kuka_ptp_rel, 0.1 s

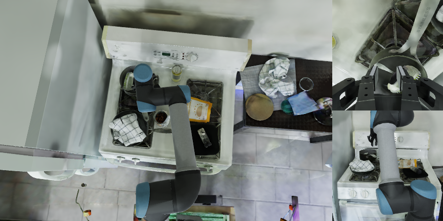R joints -167 -52 60 -107 -87 155, 737 315 375, 13 8 -99, -62 79 -2, 30. Camera 351 165 1597, 21 2 -98, 10 -99 0

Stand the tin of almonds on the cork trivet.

PTP_REL {A1 -1.25, A2 -1.66, A3 4.76, A4 -1.69, A5 -0.44, A6 -5.58}
GRIP(30.2)
